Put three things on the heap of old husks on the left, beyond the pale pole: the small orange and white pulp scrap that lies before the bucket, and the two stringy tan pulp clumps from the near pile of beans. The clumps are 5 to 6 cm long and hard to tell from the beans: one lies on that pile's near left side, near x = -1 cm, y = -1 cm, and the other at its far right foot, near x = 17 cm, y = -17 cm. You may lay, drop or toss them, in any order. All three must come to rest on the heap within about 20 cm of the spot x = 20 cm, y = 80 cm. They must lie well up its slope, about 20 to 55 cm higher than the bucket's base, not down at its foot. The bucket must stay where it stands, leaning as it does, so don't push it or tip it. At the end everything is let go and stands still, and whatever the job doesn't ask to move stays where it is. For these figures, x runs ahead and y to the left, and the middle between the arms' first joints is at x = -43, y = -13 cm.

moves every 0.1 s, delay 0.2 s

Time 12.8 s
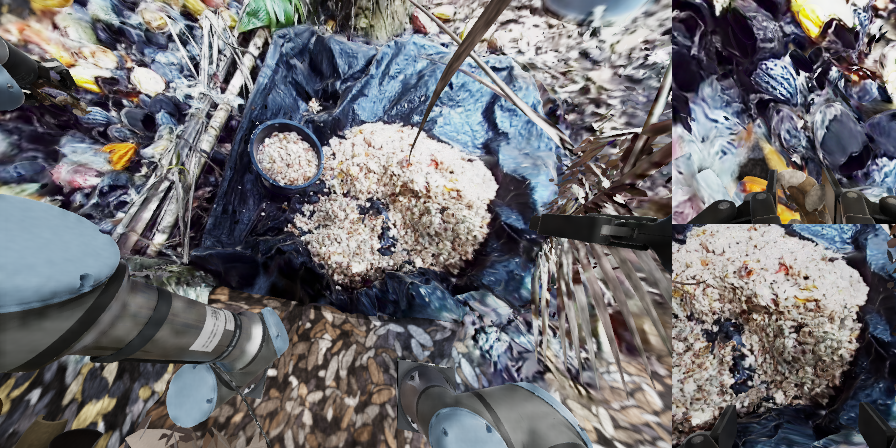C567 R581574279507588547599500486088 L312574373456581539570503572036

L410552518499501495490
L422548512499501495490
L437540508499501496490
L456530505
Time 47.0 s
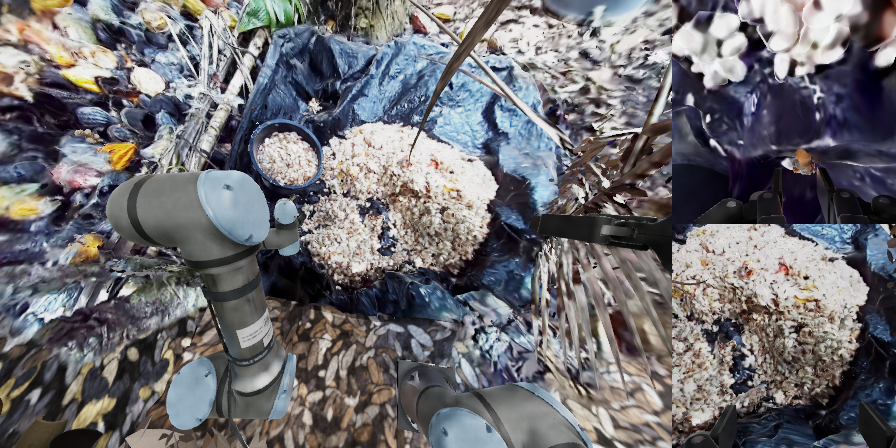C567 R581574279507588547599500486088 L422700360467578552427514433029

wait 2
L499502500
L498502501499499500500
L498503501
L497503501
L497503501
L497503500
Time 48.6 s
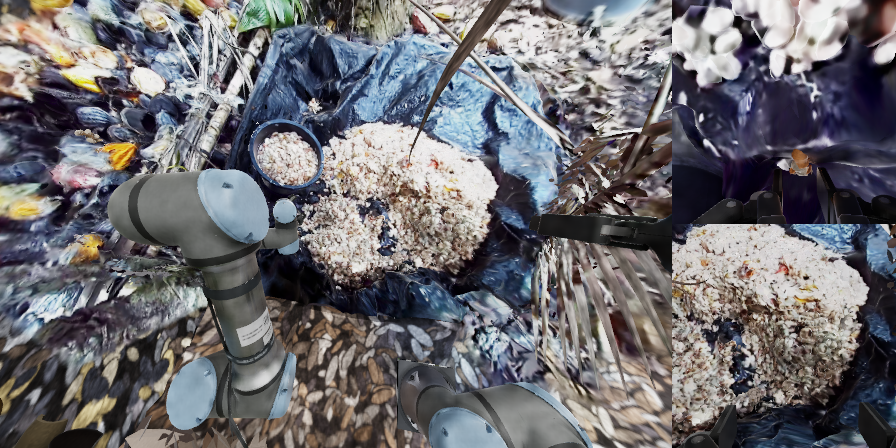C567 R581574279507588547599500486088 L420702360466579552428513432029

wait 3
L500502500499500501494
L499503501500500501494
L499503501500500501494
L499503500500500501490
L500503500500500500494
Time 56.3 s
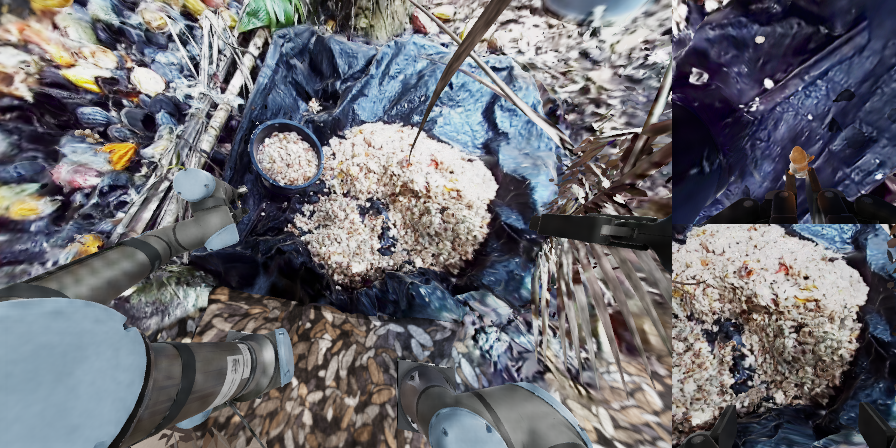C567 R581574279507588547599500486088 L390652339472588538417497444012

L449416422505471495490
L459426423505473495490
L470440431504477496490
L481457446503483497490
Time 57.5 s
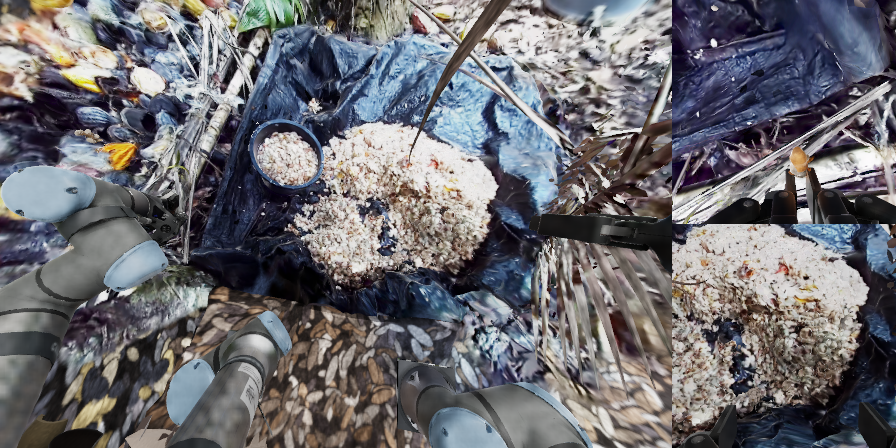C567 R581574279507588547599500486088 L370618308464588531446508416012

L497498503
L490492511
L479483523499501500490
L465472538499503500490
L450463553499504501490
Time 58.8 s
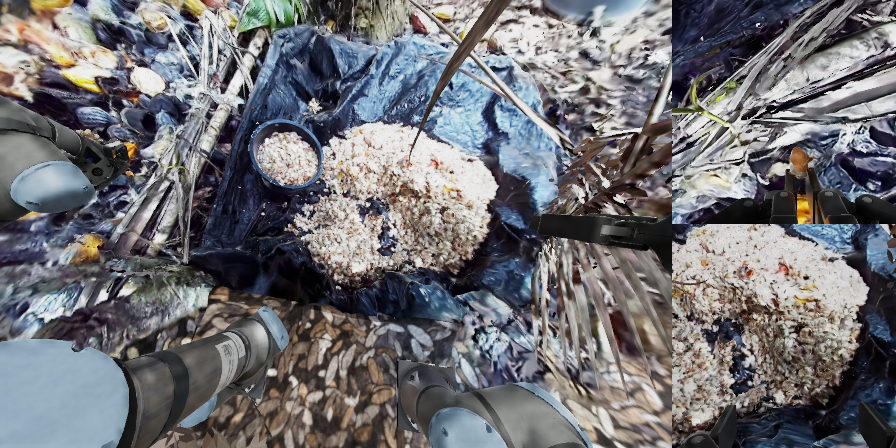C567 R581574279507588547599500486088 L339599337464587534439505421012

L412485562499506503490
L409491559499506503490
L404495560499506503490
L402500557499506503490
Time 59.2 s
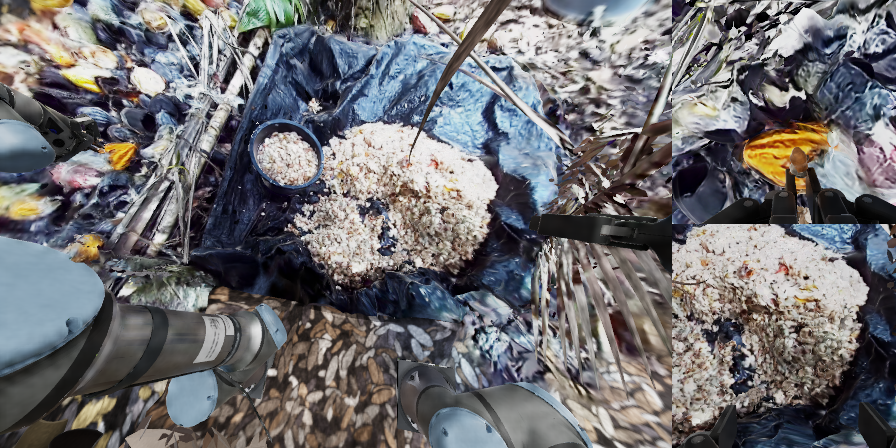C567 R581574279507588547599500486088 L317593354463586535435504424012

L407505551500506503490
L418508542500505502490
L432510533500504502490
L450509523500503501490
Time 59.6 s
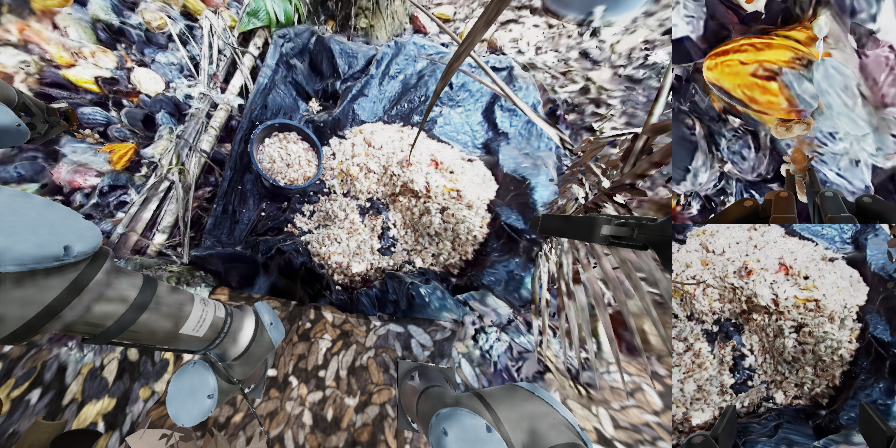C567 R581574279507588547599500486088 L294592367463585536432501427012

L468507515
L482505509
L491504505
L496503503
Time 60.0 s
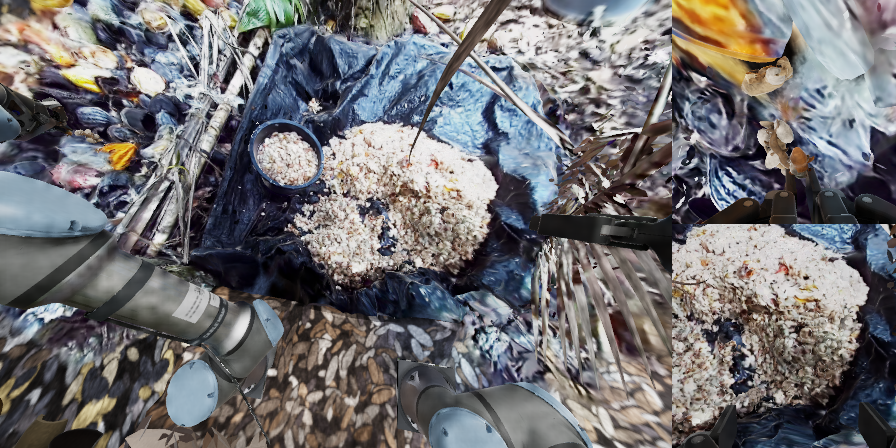C567 R581574279507588547599500486088 L280594373463585538430500429012

L498503502
L499502501
hold
hold
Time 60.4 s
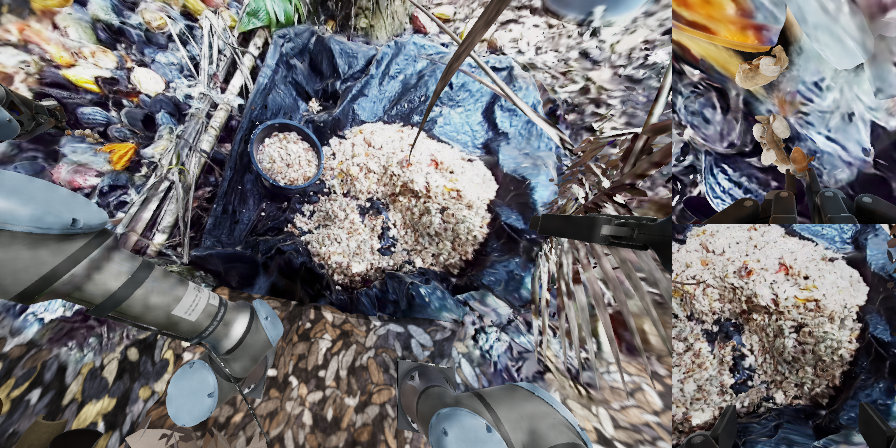C567 R581574279507588547599500486088 L279595374463585538429500429012

hold
hold
L501496500500500500540
L501492500500500500540
L501492500500500500540
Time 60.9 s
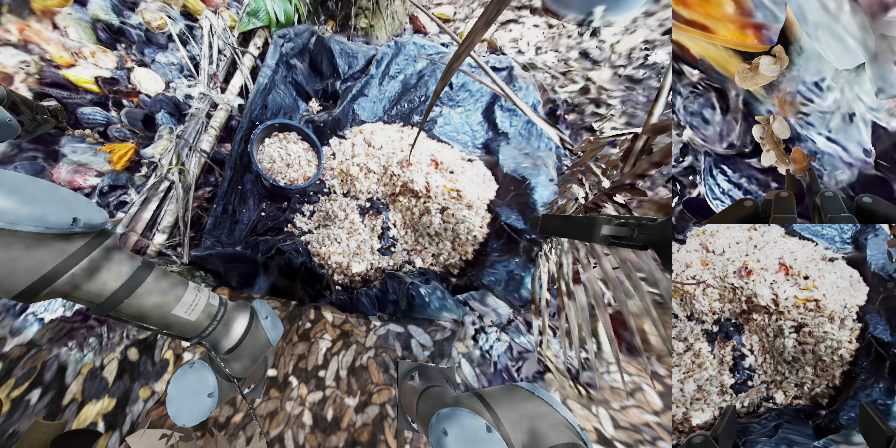C567 R581574279507588547599500486088 L279595374463585538429501429012

L500492500500500501540
L500494500500500501540
L500496500500500501540
L500497500500500500539
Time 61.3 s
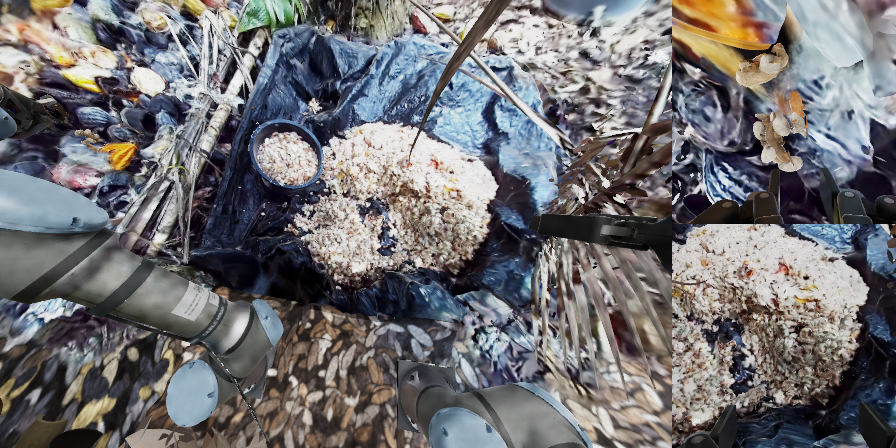C567 R581574279507588547599500486088 L279594374463585538429501429041

L501497500500500500537
L501497500500500500534
L501498500500500500524
L501499500500500500508
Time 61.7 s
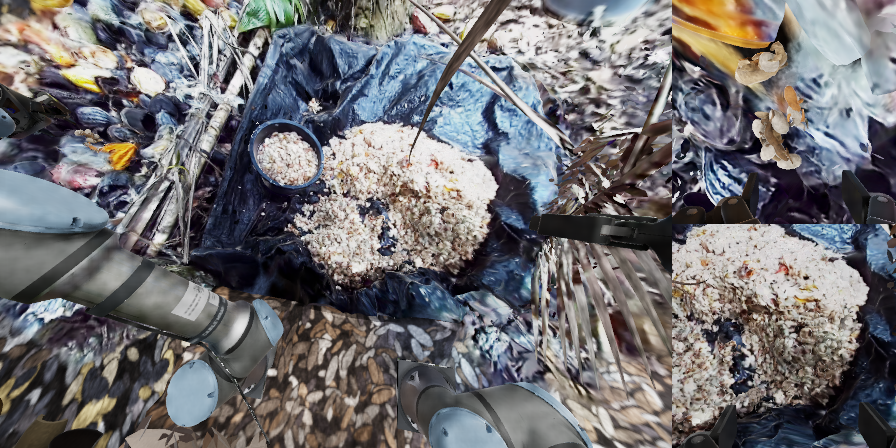C567 R581574279507588547599500486088 L278593374463585537429500429072

hold
hold
L508484502
L525451504
L544420504
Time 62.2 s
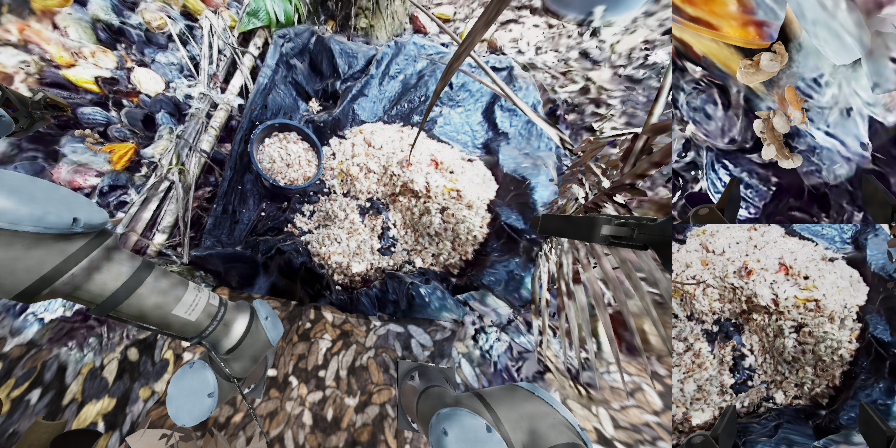C567 R581574279507588547599500486088 L279593374463585537429500429088

L550412503
L541429501
L528453500
L516474499
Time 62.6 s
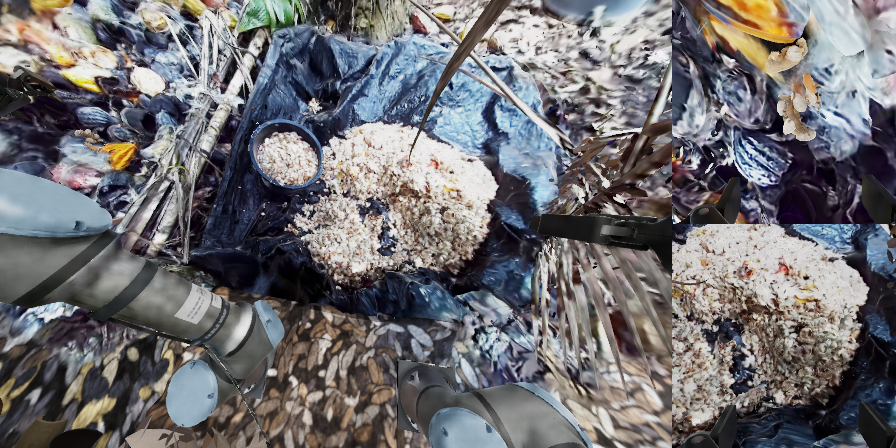C567 R581574279507588547599500486088 L287578375463585537429500429088

L508488499
L503495500
hold
L497504500
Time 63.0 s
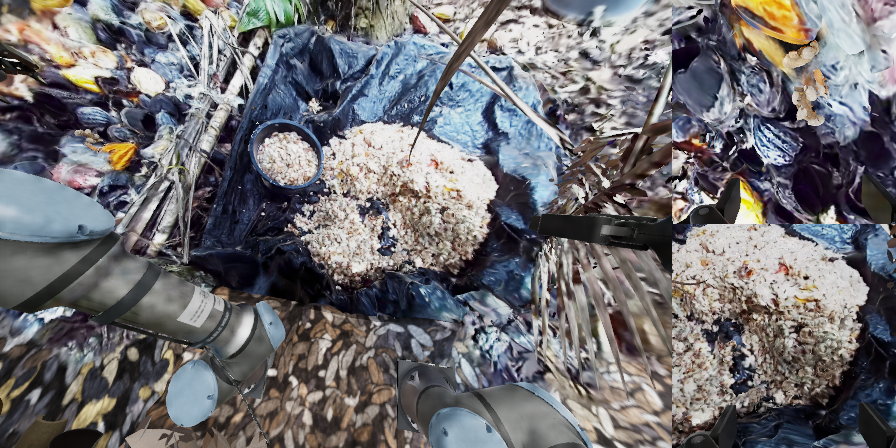C567 R581574279507588547599500486088 L293568375463585537429500429088

L496505500
L496506500
L497506500
L497505500
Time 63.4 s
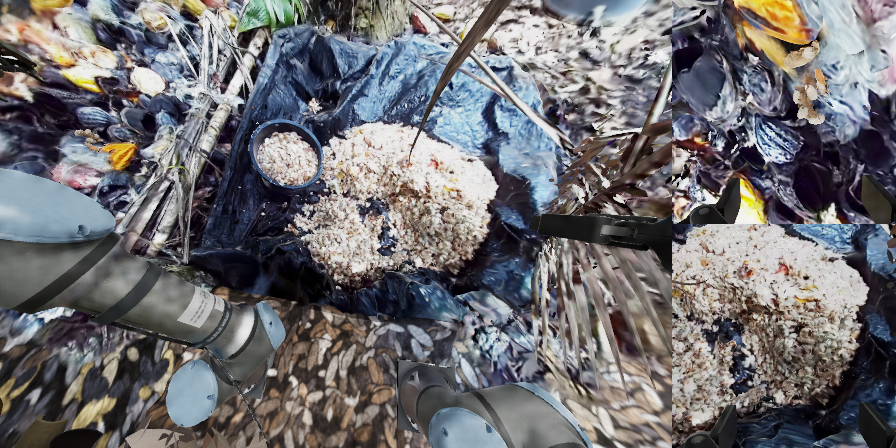C567 R581574279507588547599500486088 L293567375463585537429500429088

L498504500
L499502501
hold
hold
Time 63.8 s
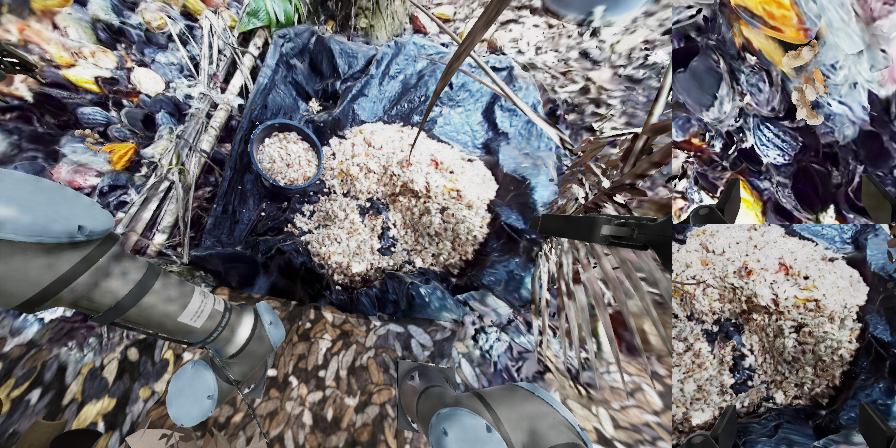C567 R581574279507588547599500486088 L292569375463585537429500429088

hold
L501498500
L501498500
hold
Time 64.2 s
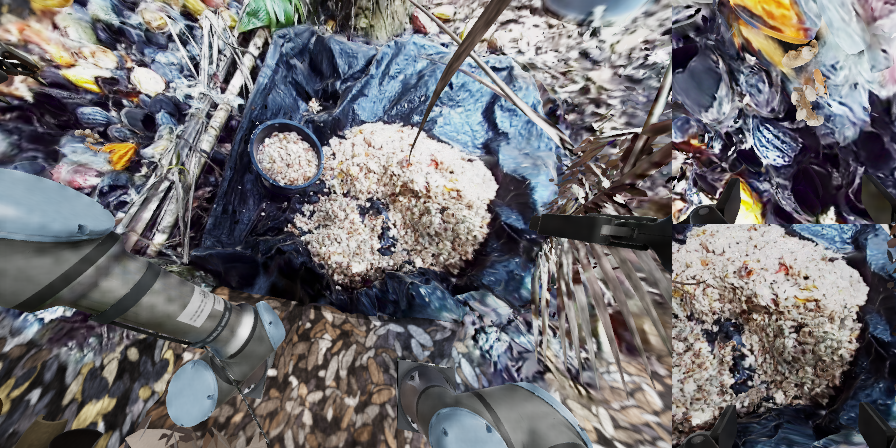C567 R581574279507588547599500486088 L292569375463585537429500429088

hold
hold
hold
hold
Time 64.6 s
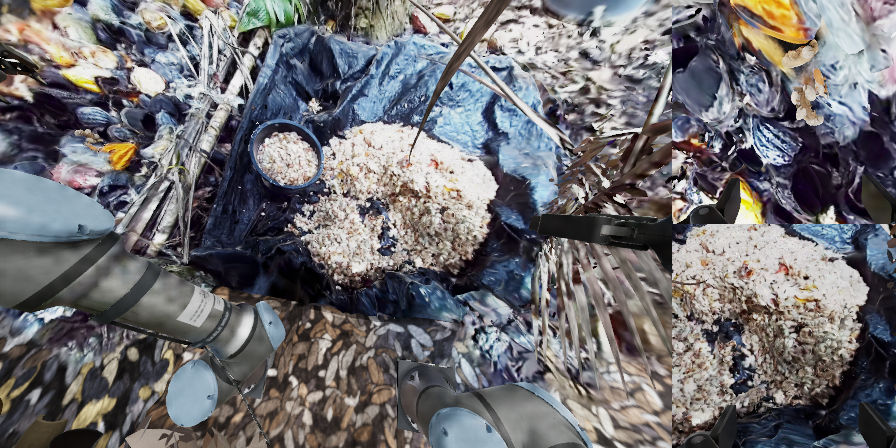C567 R581574279507588547599500486088 L292569375463585537429500429088

hold
hold
hold
hold
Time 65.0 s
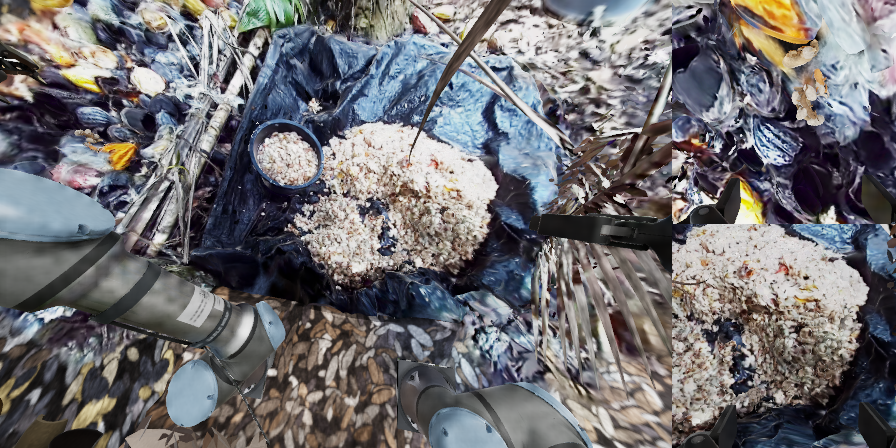C567 R581574279507588547599500486088 L292569375463585537429500429088

hold
hold
hold
hold
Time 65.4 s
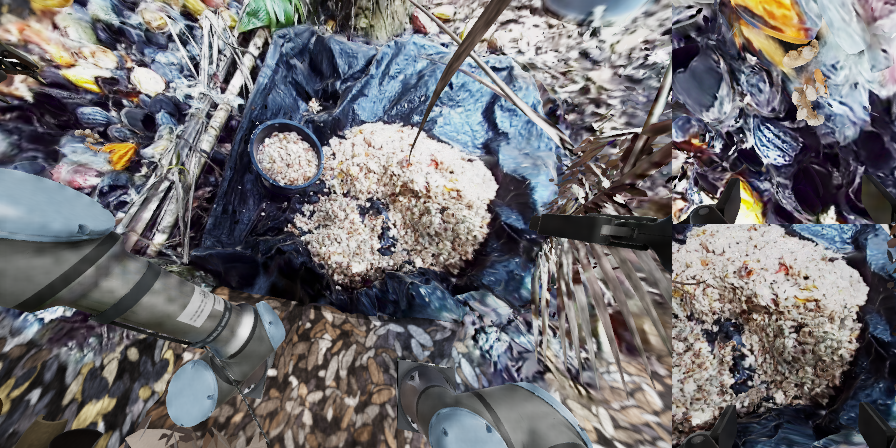C567 R581574279507588547599500486088 L292569375463585537429500429088

done
